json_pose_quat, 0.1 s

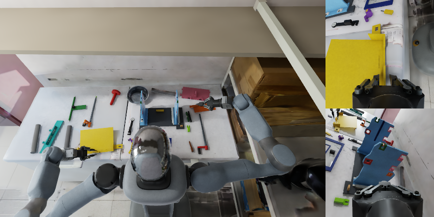R 501 -265 230, 34 76 -56, 90 -8 44, 0. L 236 441 20, 34 -46 -82, -94 -11 -33, 26. Camera -174 -43 1177, 56 1 -83, 1 -100 -1
{"right": {"position": [0.501, -0.265, 0.230], "rotation": [0.139, -0.580, -0.665, -0.450], "gripper": 0.000}, "left": {"position": [0.236, 0.441, 0.020], "rotation": [0.047, 0.685, -0.665, 0.294], "gripper": 0.026}}

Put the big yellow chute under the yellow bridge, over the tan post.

{"right": {"position": [0.505, -0.273, 0.242], "rotation": [0.136, -0.583, -0.659, -0.456]}, "left": {"position": [0.235, 0.441, 0.020], "rotation": [0.048, 0.685, -0.665, 0.294], "gripper": 0.023}}
